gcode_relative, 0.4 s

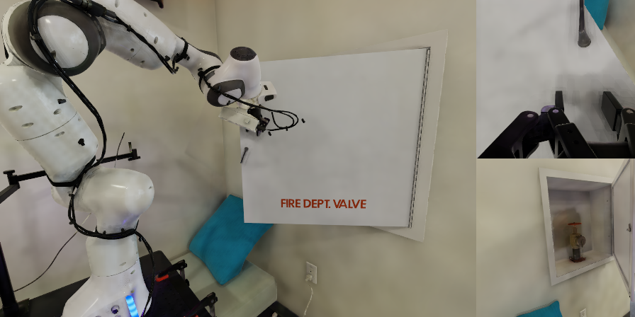R 544 77 440, 52 52 -68, -39 85 35, 44. Camera -68 -633 526, 59 78 -20, 79 -61 -5

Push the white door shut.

G91 G1 X34.5 Y30.8 Z-0.1 A0.4 B-0.3 C-2.5 S43.8
